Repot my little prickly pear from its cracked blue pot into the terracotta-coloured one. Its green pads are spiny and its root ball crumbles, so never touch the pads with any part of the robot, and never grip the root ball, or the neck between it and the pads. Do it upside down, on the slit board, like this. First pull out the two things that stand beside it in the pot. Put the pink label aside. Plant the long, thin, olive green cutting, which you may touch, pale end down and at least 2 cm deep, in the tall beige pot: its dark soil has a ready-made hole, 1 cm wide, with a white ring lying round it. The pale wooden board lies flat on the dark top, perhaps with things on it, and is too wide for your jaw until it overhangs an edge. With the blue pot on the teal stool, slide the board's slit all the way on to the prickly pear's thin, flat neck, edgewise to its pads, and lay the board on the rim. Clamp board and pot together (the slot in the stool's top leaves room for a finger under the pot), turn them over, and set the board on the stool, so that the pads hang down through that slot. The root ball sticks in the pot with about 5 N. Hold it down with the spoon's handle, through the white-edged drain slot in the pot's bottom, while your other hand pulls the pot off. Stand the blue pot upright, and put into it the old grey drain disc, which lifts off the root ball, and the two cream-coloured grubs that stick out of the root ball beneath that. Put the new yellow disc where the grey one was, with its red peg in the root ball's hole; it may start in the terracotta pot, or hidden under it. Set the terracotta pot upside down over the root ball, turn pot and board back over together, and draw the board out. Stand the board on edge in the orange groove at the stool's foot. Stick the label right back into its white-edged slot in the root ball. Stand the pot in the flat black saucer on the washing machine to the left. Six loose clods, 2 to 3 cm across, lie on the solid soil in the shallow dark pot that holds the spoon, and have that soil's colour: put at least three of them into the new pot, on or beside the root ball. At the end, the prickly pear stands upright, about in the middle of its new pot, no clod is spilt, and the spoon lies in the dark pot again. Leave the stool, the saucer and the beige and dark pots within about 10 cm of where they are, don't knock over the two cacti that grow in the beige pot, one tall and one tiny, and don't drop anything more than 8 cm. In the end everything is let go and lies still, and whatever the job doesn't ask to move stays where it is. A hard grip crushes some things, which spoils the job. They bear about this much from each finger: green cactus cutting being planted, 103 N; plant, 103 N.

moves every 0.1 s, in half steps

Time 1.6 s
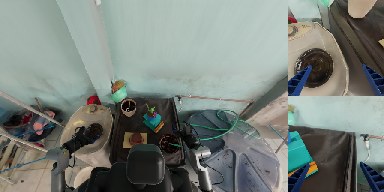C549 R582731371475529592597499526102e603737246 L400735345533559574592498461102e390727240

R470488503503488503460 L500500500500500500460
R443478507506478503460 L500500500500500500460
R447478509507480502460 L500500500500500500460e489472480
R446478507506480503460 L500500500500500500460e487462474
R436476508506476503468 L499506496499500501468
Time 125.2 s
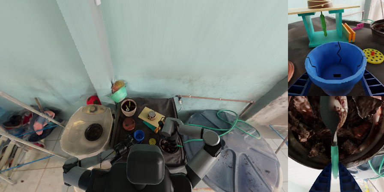C549 R578753330536592488530501595013e600663307 L497762352576519562563503422080e389726279

L493524493494500503490
L495524491494500503490
L493524493494500503490
L493524493494500503490
L493524493494500503490
L493524493494500503490
L493524493496498504490
L493524493
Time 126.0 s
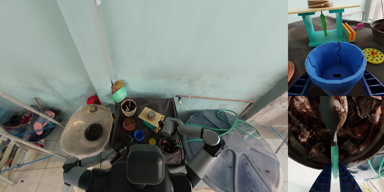C549 R578753330536592488530501595013e600663307 L497762352576519562563503423080e389725279

L495524491494500503490
L495524491494500503490
L495524491494500503490
L495524491494500503523
L495522491494500503523
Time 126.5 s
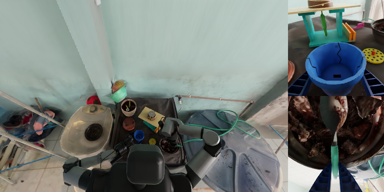C549 R578753330536592488530501595013e600663307 L497762352576520563563503423090e389725279

L495522491494500503519
L495524491
L495522491
L495522491
L495522491
L475508474492500500500
L454494458490500498500
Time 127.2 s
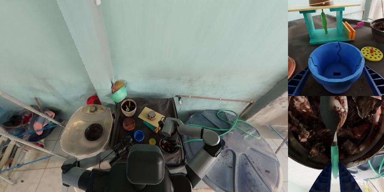C549 R578753330536592488530501595013e600663307 L493762349575521562563501423101e387723277

L452486458492500497500
L474464478485500487500
L489452494475498480500
L496444504472496479500
L497444506472496479500
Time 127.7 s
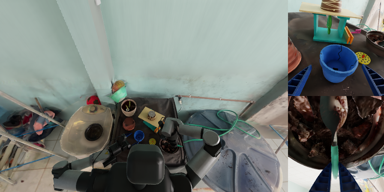C549 R578753330536592488530501595013e600663307 L487753346577523560564476427101e381712272

L498444510474494481500
L498446513472494482500
L500446517472492482500
L499448520472492485500
L499450523472490485500
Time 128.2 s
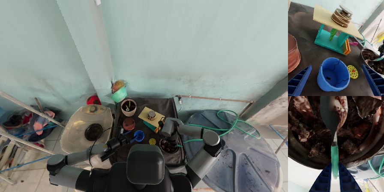C549 R578753330536592488530501595013e600663307 L486740351575527560563447444101e380698278

L499450525472488485500
L499452525472488485500
L499452528472488485500
L499454531473486487500
L498454532473486487500
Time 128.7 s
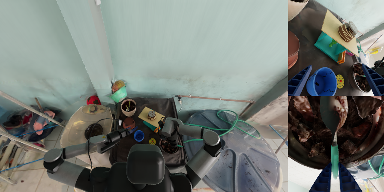C549 R578753330536592488530501595013e600663307 L485729358572533561560426470101e381685283

L498454532475484485500
L496454534475484485500
L498458532475484485500
L496456534475484485500
L496458528474484484500
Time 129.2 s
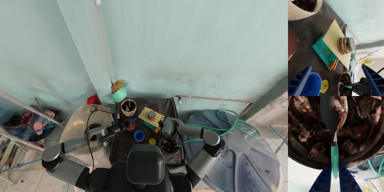C549 R578753330536592488530501595013e600663307 L484718366567540562551414500101e384676286

L494456528475484482500
L492458524476486481500
L491460522475486480500
L490462515475488477500
L490460510477490475500
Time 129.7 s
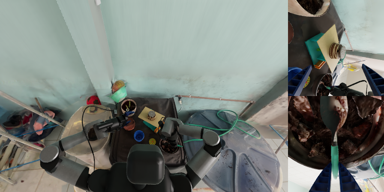C549 R578753330536592488530501595013e600663307 L482709372568542561532409527101e385671286

L487462501477492475500
L486460494477496473500
L482464484478500471500
L479470478477502470500
L486484485486502483500
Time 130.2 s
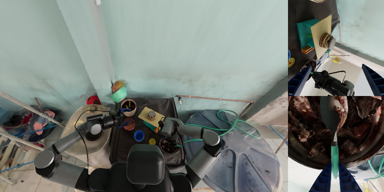C549 R578753330536592488530501595013e600663307 L479699368577536553511411544101e383671281

L493498498496498496500
hold
hold
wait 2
R500502500
R500504500
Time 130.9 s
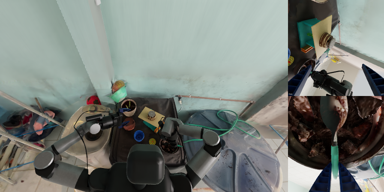C549 R578753330536592488530501595013e600663307 L478699368577536553510412546101e383671280

R500504500500500500516
R500502500500500500516
R500502500500500500512
R500500500
hold
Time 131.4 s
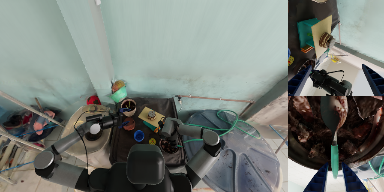C549 R578753330536592488530501595027e600663307 L478699368577536553510412546101e383671280

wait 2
R499454501
R497406503
R476422533510506510500
R458460551518510519500
R455478551515512519500
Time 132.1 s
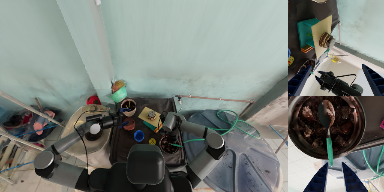C549 R573740335529595491534498594027e600659304 L478699368577536553510412546101e383671280

R453478550515512519540
R451478552516512520540
R455480548515510519540
R455480548515510519524
R452478551514512520511
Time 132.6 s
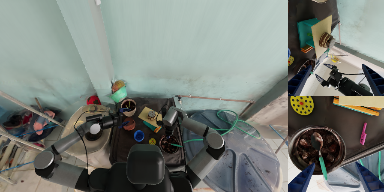C549 R562736348512599502545493589083e599658305 L478699368577536553510412546101e383671280

R455478545512512519500
R455478545515512519500
R452478548518512522500
R461480543514510517500e504512504
R462480541515510519500e504514504
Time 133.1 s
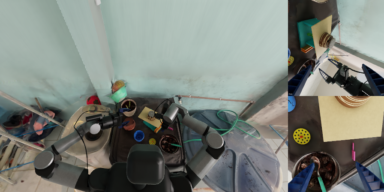C549 R550730360495599516556490582083e598658306 L478699368577536553510412546101e383671280

R455480545516512523500
R468484536512510516500
R469482537514512517500
R456480547519514526500
R472486529512508516500
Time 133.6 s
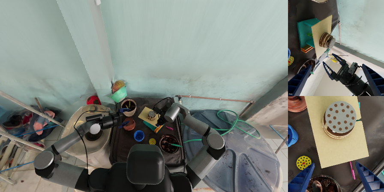C549 R540726371480593530567490574083e600660305 L478699368577536553510412546101e383671280

R478488526511510514500
R468484536516514523500
R477488525512508516500
R483492519510508513500
R478490523512510516500
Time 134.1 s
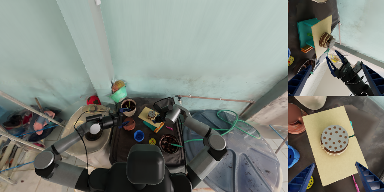C549 R534723378470585543575493566083e602661304 L478699368577536553510412546101e383671280

R481490521512508516500
R488494514507504510500
R491496511505504509500
R490494512507506510500
R491496508507506510500
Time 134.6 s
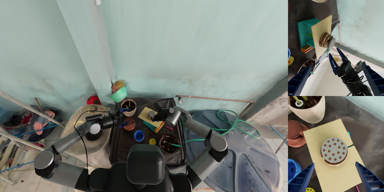C549 R530721382464578551579497561083e603662303 L478699368577536553510412546101e383671280

R493496510507506507500
R493498510507504507500
R491498508505504509500
R496500504503504506500
hold
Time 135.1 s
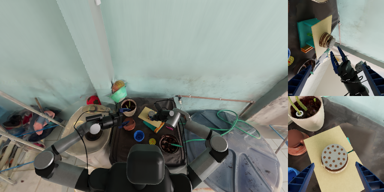C549 R528721385461573556582499558083e604663302 L478699368577536553510412546101e383671280

hold
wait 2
R494514511
R485526519
R488522514
R488516511
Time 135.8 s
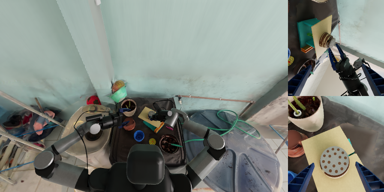C549 R526724387462573556582499558083e602664305 L478699368577536553510412546101e383671280

R488516514
R487520512
R491514511
R496508504500500500460
R499502501500500500460
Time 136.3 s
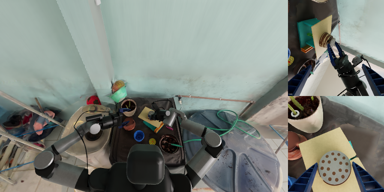C549 R524727390462573556582499557066e600665307 L478699368577536553510412546101e383671280

R500500500500500500460
R500500500500500500460
R499500501500500500460
R497500500500500500460
R500486500
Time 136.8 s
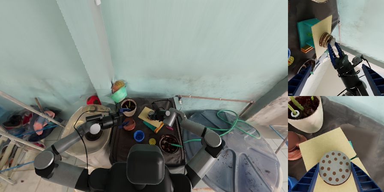C549 R524727390462573556582499557061e600665307 L478699368577536553510412546101e383671280

R500472500
R499476501
R500488503
hold
hold
R492478488499500499490
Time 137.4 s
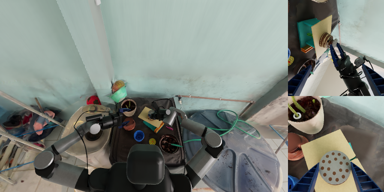C549 R524724389462574556582499557061e600664307 L478699368577536553510412546101e383671280

R484460477
R466466461499498499490
R458488447496498496490
R458498447496496496490
R457508449497496497490
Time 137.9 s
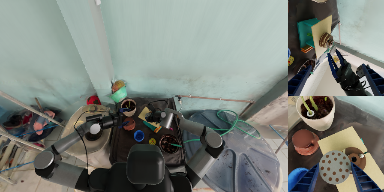C549 R516720378463576553582499558061e597660307 L478699368577536553510412546101e383671280

R459522448497498497490
R460528447496496496490
R466538452497496497490
R467544454
R469546452497498497490
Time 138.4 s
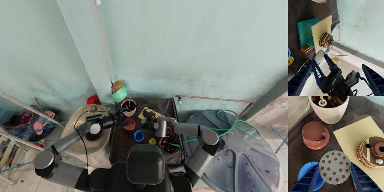C549 R507728366464578551581499558061e593660311 L478699368577536553510412546101e383671280

R469550455
R470552460496498498490
R473554457494498497490
R476554460
R474554458496500498490e472532529
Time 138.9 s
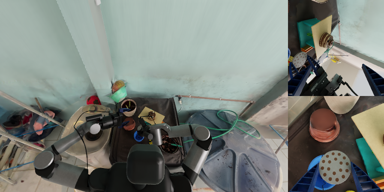C549 R500741357465579550582500558061e587663316 L478699368577536553510412546101e383671280

R477552458493500498490e472532526
R482530475
R491528484
R495530489
R493534484
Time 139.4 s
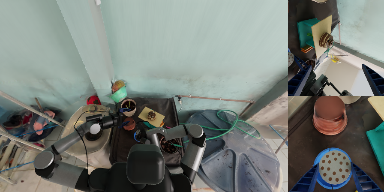C549 R497749352465580548582501558061e583669320 L478699368577536553510412546101e383671280

R495524489
R499520493
R500518497
R500518500
R500516500
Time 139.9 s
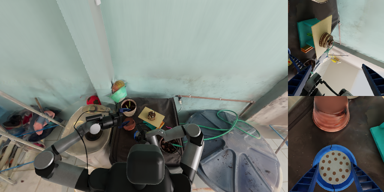C549 R496754351465581548581501558061e581671322 L478699368577536553510412546101e383671280

R500516500
R499514499
R499508499499502499514
R500504500499502499507
R500500500500500500505
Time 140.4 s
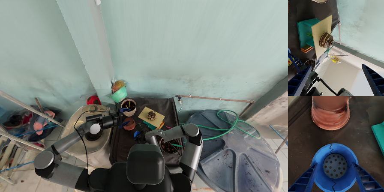C549 R496756351466581548582501558069e581672322 L478699368577536553510412546101e383671280

hold
hold
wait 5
R516468488
R533436474
R542424510
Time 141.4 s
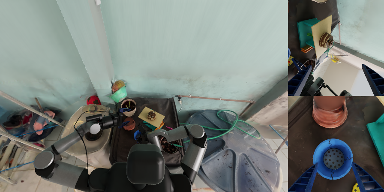C549 R501749348466582546581501558068e586668318 L478699368577536553510412546101e383671280

R550430547
R555430564503504500460
R554428559503504500460
R552428558504504502466
R554428559504504502485
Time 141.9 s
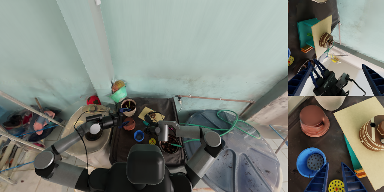C549 R515732361467581548581499558023e598661308 L478699368577536553510412546101e383671280

R548442556504504502495
R542456553504504502500
R537470542
R523480527
R518494525503502503500
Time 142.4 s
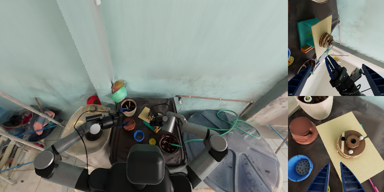C549 R523723371467580550582498557021e602660303 L478699368577536553510412546101e383671280

R516500526
R519502526501500501500
R514502520
R512504516
R510502513501500501500
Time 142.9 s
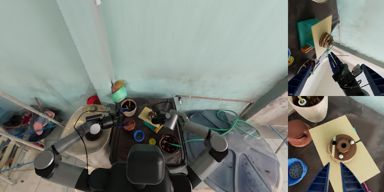C549 R527723377466579552582498557021e603661303 L478699368577536553510412546101e383671280

R508504512
R510504513
R510502513
R505502509500500503500
R501502504
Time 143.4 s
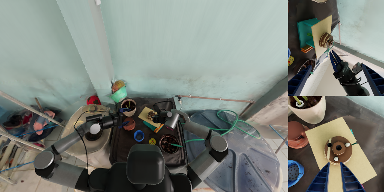C549 R528723379465578552582498558021e604662303 L478699368577536553510412546101e383671280

hold
hold
hold
R497510506
R493520513
R493526515
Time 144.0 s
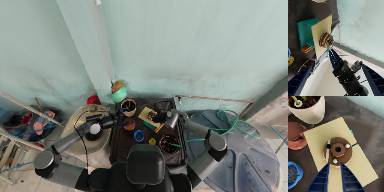C549 R528726381465578552582498558021e603663304 L478699368577536553510412546101e383671280

R493522513
R495516510
R497508506500500500479
R499504501500500500479
R500502500500500500493
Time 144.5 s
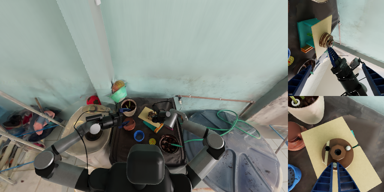C549 R527728383465578552582498558008e602664306 L478699368577536553510412546101e383671280

R500502500500500500493
R500502500500500500493
R500500500492500497493
R500496500486500494493
R499484501490500495493
R499474501
R499478501
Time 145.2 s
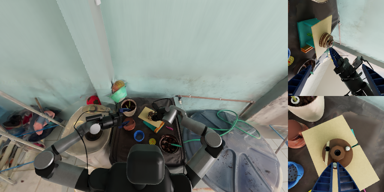C549 R527726383467582547582500558008e599663308 L478699368577536553510412546101e383671280

R499490501
hold
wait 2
R488480484500502500493
R477464467499504499493
R463486455500502497493
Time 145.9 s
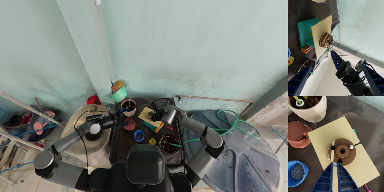C549 R524722379468582547583500556008e598660307 L478699368577536553510412546101e383671280

R460518449503504497493
R460536444
R460540447500502497493
R462544454499504499493
R462548451499504499493
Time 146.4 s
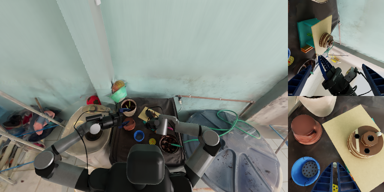C549 R514730367472582549586499551008e594659310 L478699368577536553510412546101e383671280

R463548452497506497493
R463548450496506496493
R464546454496506498493e460518533
R463546452492508497493e454520536
R462544448489510497493
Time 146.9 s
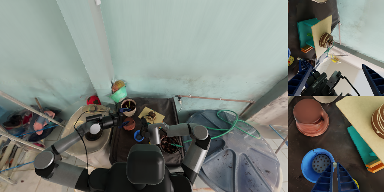C549 R505742355478585547591500543008e583662317 L478699368577536553510412546101e383671280

R459540448490510495493
R460544455489510494493
R464546465487510495493
R478534477490508495493
R489532497496504498493
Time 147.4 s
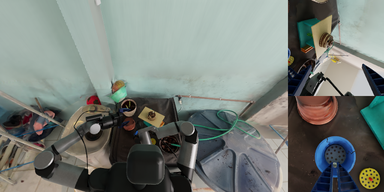C549 R497751346484590541594500535008e569665323 L478699368577536553510412546101e383671280

R494534511
R498534513
R498520507
R497516506
R496516507
